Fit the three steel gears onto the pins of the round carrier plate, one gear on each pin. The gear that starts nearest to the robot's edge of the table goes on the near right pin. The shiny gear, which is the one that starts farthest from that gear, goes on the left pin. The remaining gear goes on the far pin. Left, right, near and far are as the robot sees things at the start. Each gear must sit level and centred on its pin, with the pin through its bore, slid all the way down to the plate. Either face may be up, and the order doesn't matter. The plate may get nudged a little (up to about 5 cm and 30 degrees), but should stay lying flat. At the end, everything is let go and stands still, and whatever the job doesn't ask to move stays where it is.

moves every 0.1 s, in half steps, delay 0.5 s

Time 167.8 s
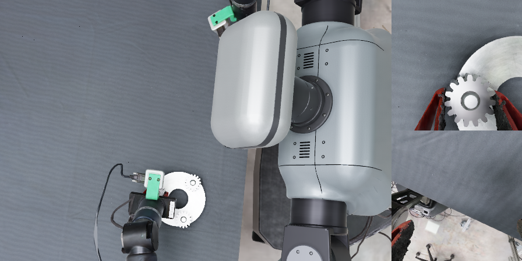C579 R536798370511598481472521594092 L478809267506591542599500486042

L500508500
L502508500
L502508500500500500524
L500508500500500500524
L502506500498500500520
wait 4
L502478496
L499458494
L495430489
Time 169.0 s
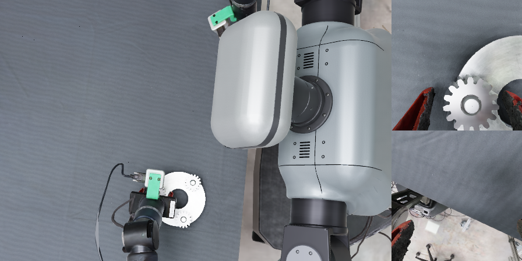C579 R536798370511598481472521594092 L478810267506591542599500486064

L492416481
L489406475
L489402473
L492438479
L493476489
L500500496
hold
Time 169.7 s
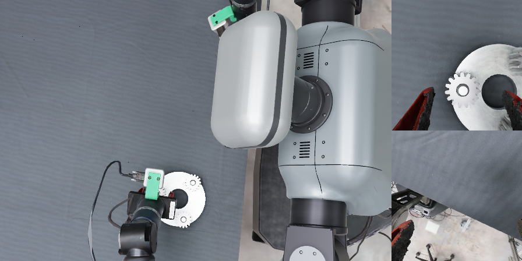C579 R536798370511598481472521594092 L478794266508590542599499485064

hold
hold
hold
hold
hold
